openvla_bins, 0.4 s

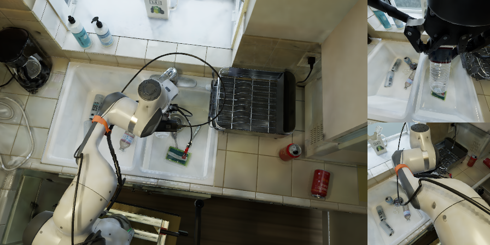R -91 -46 1118, 1 14 99, 100 2 -2, 63. Camera 1289, 0 -29 -96

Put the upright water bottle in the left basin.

90 142 151 109 123 126 182
